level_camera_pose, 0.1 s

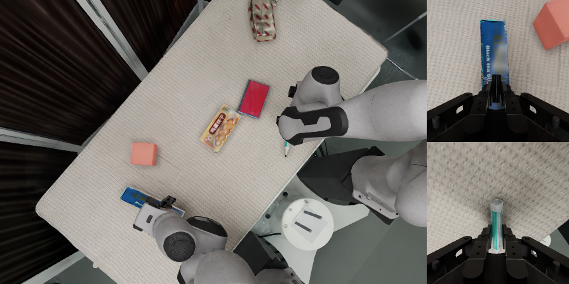R 254 1159 147, -7 94 -33, 99 2 -17, 15. L -176 1113 -103, -30 94 16, 46 -1 89, 13. Camera 1190, 0 99 10, 100 0 0
R564790287493594467599502483015 L456778224470594516546499589013

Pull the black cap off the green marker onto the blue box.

R564791286494594466599501483040 L456780224470594516546499589042
